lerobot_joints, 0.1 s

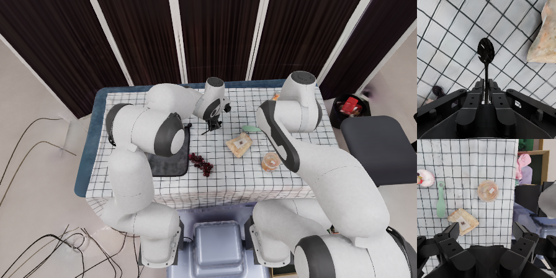R joints 1 -41 -1 -153 0 112 44, 327 -248 301, -1 1 -100, -100 -2 1, 85. L joints -13 21 -14 -123 10 138 -25, 496 12 88, -6 6 -100, -79 -61 1, 8. Camera -141 20 1128, 48 0 -88, -1 -100 -1
{"right_j1.pos": 1.1, "right_j2.pos": -40.9, "right_j3.pos": -0.9, "right_j4.pos": -153.5, "right_j5.pos": 0.3, "right_j6.pos": 112.0, "right_j7.pos": 44.0, "right_grip.pos": 100, "left_j1.pos": -12.5, "left_j2.pos": 20.6, "left_j3.pos": -13.5, "left_j4.pos": -122.8, "left_j5.pos": 9.8, "left_j6.pos": 138.0, "left_j7.pos": -25.4, "left_grip.pos": 9}

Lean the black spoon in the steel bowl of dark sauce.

{"right_j1.pos": 1.1, "right_j2.pos": -40.9, "right_j3.pos": -0.9, "right_j4.pos": -153.5, "right_j5.pos": 0.3, "right_j6.pos": 112.0, "right_j7.pos": 44.0, "right_grip.pos": 100, "left_j1.pos": -10.1, "left_j2.pos": 17.1, "left_j3.pos": -12.9, "left_j4.pos": -124.4, "left_j5.pos": 10.2, "left_j6.pos": 134.6, "left_j7.pos": -22.7, "left_grip.pos": 0}
